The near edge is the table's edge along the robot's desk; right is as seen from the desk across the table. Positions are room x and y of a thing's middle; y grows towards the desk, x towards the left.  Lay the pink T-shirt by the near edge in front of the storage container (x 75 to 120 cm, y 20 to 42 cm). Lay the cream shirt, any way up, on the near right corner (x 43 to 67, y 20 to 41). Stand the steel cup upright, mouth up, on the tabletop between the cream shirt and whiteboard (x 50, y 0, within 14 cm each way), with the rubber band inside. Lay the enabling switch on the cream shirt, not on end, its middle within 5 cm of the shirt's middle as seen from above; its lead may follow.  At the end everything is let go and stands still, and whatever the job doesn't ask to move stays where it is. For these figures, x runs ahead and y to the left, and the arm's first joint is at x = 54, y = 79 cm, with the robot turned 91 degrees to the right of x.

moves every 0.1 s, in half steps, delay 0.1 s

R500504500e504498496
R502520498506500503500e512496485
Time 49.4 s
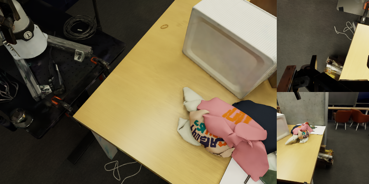C560 R427575321492597477536525590088e357509429

R503542494513502507500e527492469
R505568489521504512500e545488447
R505596489530504517500e565488425
R507616487536506520500e587488407
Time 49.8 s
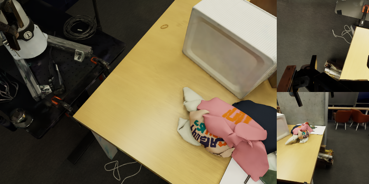C560 R426582320488598482536521591088e360508426

R507632487541508526500e607494390
R503644486545508529500e626504378
R497656488548510535500e641518369
R487664493550510539500e655536363
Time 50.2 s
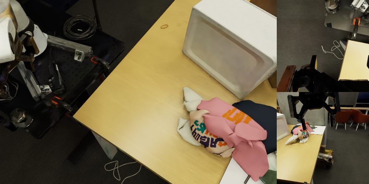C560 R425602321475597501538509592088e372507413

R477668496551512543500e665556364
R466670502549514545500e669576368
R456664505545514550500e673596380
R446656508542514552500e672616392
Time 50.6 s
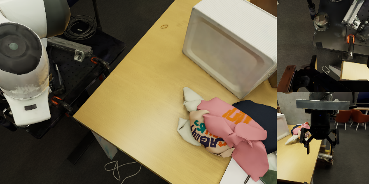C560 R419629323457586526544495590088e392514395

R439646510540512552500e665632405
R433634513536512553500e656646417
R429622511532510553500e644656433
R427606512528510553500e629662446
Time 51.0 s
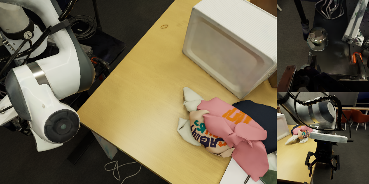C560 R408652328440566545552490585088e414529382

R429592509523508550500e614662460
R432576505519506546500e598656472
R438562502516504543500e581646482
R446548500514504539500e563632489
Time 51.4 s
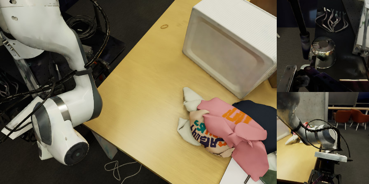C560 R395667332428543554558494581088e429550376

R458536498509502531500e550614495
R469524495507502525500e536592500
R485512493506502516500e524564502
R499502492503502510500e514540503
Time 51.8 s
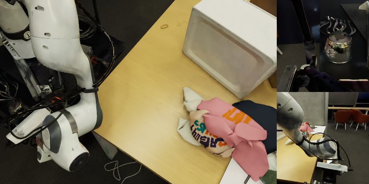C560 R387673333423529556559499581088e436565375

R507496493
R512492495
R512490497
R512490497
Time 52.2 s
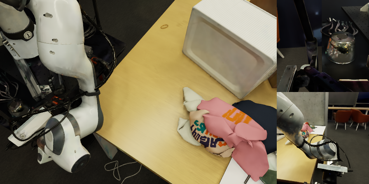C560 R386674333421526556558501581088e438569375

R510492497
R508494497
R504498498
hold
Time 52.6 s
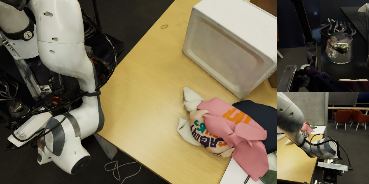C560 R387673332422526557559500580088e438569375

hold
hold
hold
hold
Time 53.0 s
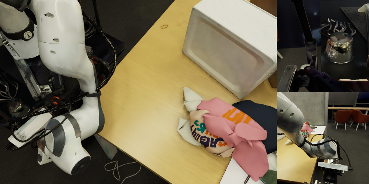C560 R387673332422526557560500580088e438569375

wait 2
R482506520502512500500
R464512540502524502500
R445522556502528502500
R432526563502528502500
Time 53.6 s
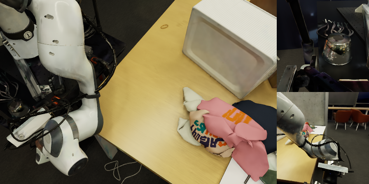C560 R385674335425525562564500577088e437570374

R432528563500520500500
R436528561498510500500
R445524556
R453518553
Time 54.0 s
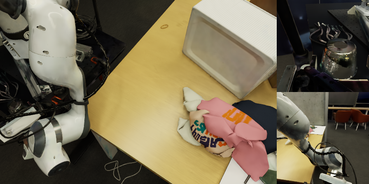C560 R376677343432522570571499570088e436571371

R470512539496498496500
R485506528496498496500
R494504517495500494500
R499502512493500495500
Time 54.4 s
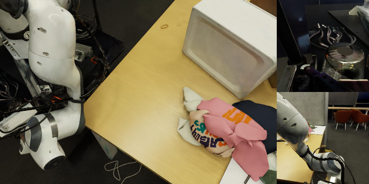C560 R371678347432521570571500570088e436571372

R499502508493500495460
R497502508493500495460
R499500510495500494460
R501498508496500496460
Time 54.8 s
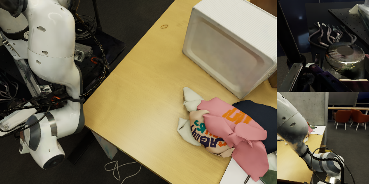C560 R371679348432523569571500570074e436570372

R503498506498500498460
R502500504498500500460
R502500502500500502460
hold
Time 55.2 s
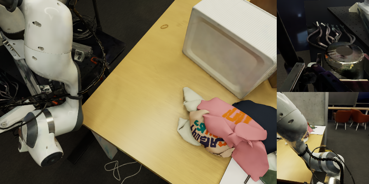C560 R371678349432525569572499570072e436567373

hold
hold
R498502496
R496500496
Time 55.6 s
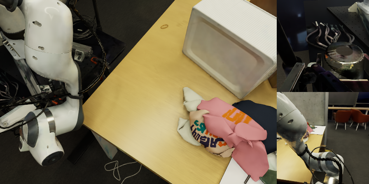C560 R372679349432525569572500570072e436567373

R495500494
R495500494
R495500494
R495500494
R497500494
R500500496
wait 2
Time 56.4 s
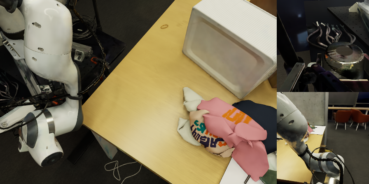C560 R371679349432525569571500570072e436567373

hold
hold
hold
hold
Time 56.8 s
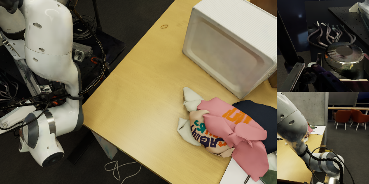C560 R371679348432524569571500570072e436567373

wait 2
R506454495
R511408489
R530392481497500488490
R552390479491500475490
R575418482490500457490
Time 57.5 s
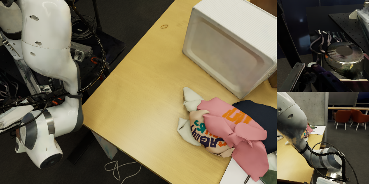C560 R373670346432523569571500570072e435563374

R583442489488500447490
R590462495488500441490
R592478496487502437490
R594490496485502433490
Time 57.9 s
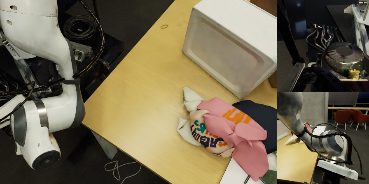C560 R385661340438540567570489571072e430549378

R596494494483502433490
R598494494483502433490
R600494494483502433490
R600492494485502433490
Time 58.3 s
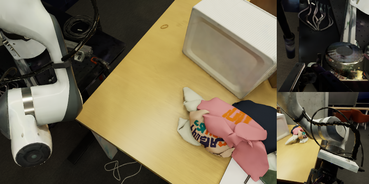C560 R398659336452560564565475572072e423538381

R602494491485502433490
R604494491485502433490
R603494489485502433490
R603494487483502433490
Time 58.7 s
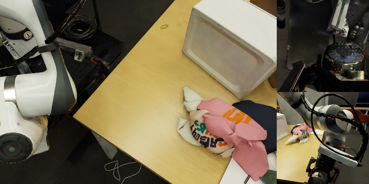C560 R412657333471575560556462574072e417530383

R603494487483500433490
R603496485483500433490
R601496486483500433490
R599498484483500435490
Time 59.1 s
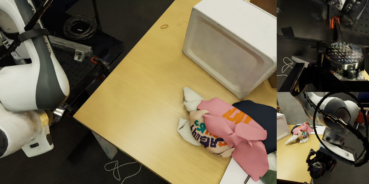C560 R426656329495584555543453577072e411525384

R597500482481500436490
R596502480479500438490
R594504480479500438490
R592506478479498438490
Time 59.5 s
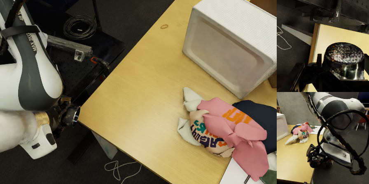C560 R440656325520585549528447580072e407524384

R590508477480498440490
R586510473478498442490
R583516469476498442490
R581524467476498444490
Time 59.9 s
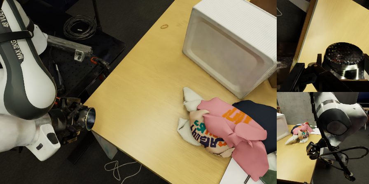C560 R454655322544578544510447584072e406525381

R581532464476498446490
R580536460476498446490
R582538455475498448490
R584538455476498446490
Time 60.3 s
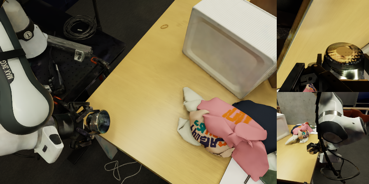C560 R467657318564567538495454589072e407528376

R584538457476496446490
R582540455476496446490
R582542453476496446490
R582542453476496446490
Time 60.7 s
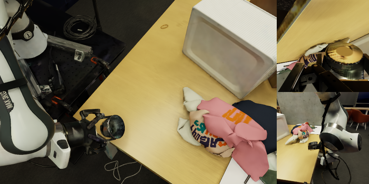C560 R479660314579551534482466592072e409537369

R582544453476496446490
R584546453476498446490
R584546453476498446490
R582552455477498448490
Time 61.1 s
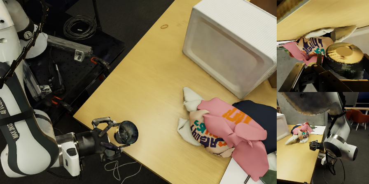C560 R491663309589531533472481594072e411549360

R576554458479498452490
R557550466482500466490
R542556474488502479490
R530558481491504489490
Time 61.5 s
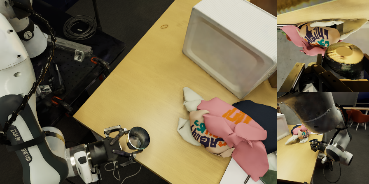C560 R501667305593514534467495594072e412564353

R525554485493504493490
R521550490493504495490
R519546492493504495490
R513542493496504496490
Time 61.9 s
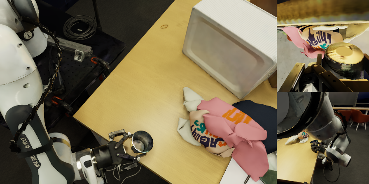C560 R504673303593511534466497594072e412572351

R509540493496504496490
R505536493496504496490
R503536494496506498490
R504536496496506498490
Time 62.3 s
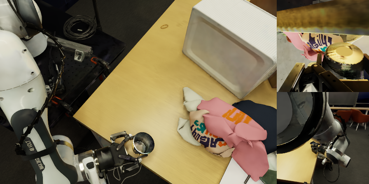C560 R505676303593511534466498594072e413575350

R504534498496506498490
R506530497496506498490
R506524497496506498490
R504522498496506498490
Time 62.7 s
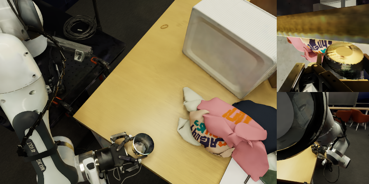C560 R504678303593510534466498594072e413577350

R504520498496506498490
R504520498496506498490
R502520500
R502516500
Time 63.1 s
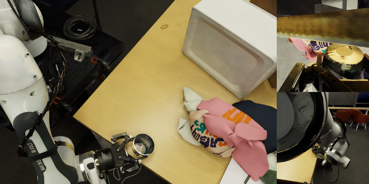C560 R505679302594510533467499594072e413578350

R502510500
R504504500
R504500498
R504500498
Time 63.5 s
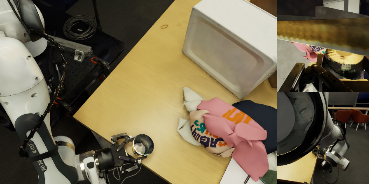C560 R505680303594509532468500595072e413579350

hold
hold
hold
hold
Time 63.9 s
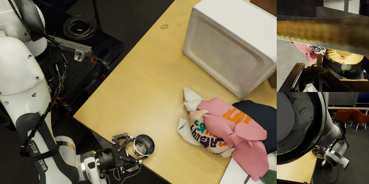C560 R505680302594510532468500595072e413579350

R498498500500500502516
R498498500500500502516
R498498500500500502516
R498498500500500502511
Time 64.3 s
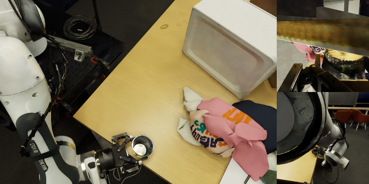C560 R505680302594510531468500595080e413579350

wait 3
R496500504
R496502504
R496502504
R496500504
R498500504
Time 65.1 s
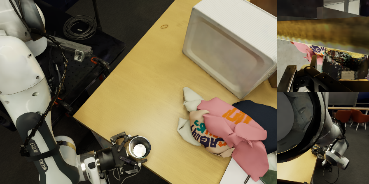C560 R505680302594511531468500595088e413579350

hold
hold
hold
hold
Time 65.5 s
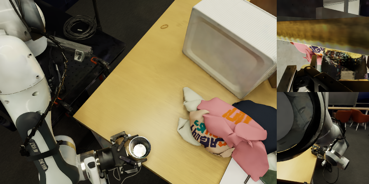C560 R505680303594511531468500595088e413578350

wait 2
R469494489
R437488478
R425448476
R424406480
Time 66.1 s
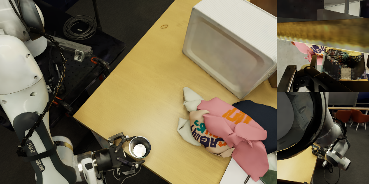C560 R502680300594513530469500595088e413576350

R444362500502496496500
R462336520502494498500
R482354574498490504460
R490382620495488511460
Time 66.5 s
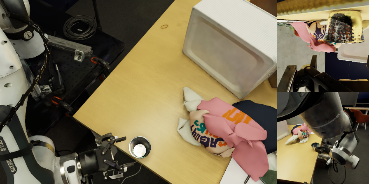C560 R494664297595512530470501595087e409564351

R498428671494486519460
R503464701488484523469
R502484717485484526478
R501488719483484526487
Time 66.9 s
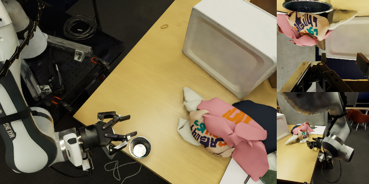C560 R496653318591520536464500593053e410544363

R498488713482484524500
R499484707482484524500
R504484699482486522500
R514484694482486520500
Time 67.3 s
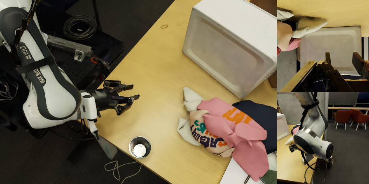C560 R497653350584535542455500589045e411529379

R524488689482488518500
R529494686484488518500
R537502681484490516500
R543508679484490516500
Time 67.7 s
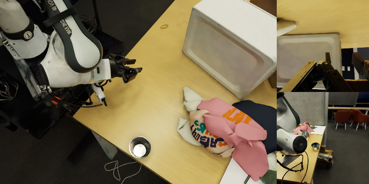C560 R500654380575548545449500586045e409520394

R552514676485488514500
R560518673485488514500
R568524670487488513500
R578530667487490513500
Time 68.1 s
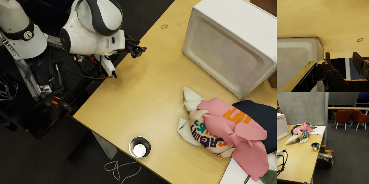C560 R505657409567558546443500582045e411518406

R588534668489492513500e569536567
R598542669491492513500e584548570
R602552666493494513500
R603562660493494513500
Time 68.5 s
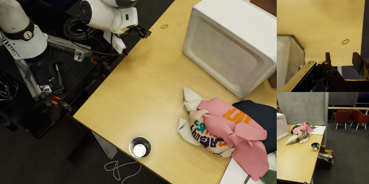C560 R511660435559566546438501579045e416520416

R603570642495498509500
R604578628497500506500
R602584612e594598573
R601588604e586604578
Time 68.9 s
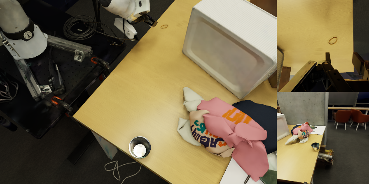C560 R520667458554571546435500576045e426527426

R584568570
R564548540
R552528513
R546514497502506498500
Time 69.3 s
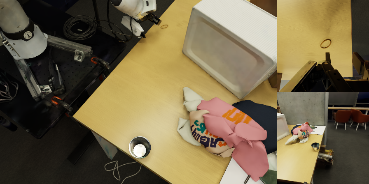C560 R526675469552572546435499576045e433535434

R542506496502506496500
R536506500
R529508505
R521508506
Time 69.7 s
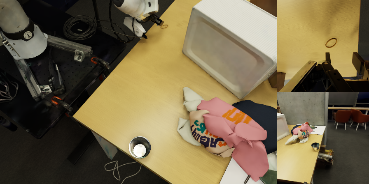C560 R530675468554571545437500577045e434537435

R510508503
R504504502
hold
R498496500
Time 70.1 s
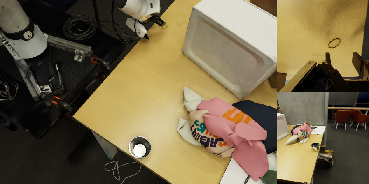C560 R532677469555571545437500578045e436539435

R496494500
R496494500
R496494500
R496494500
